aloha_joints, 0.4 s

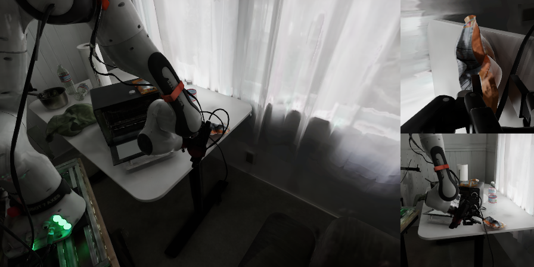R joints -2 26 -3 -139 154 131 103, 579 17 66, 84 25 -47, -47 -8 -88, 31. Camera 178 -563 647, 41 65 -63, 82 -57 -6
[-0.031, 0.446, -0.046, -2.429, 2.695, 2.286, 1.790, 0.35]

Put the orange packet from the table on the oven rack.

[-0.018, 0.487, -0.035, -2.368, 2.719, 2.332, 1.809, 0.35]
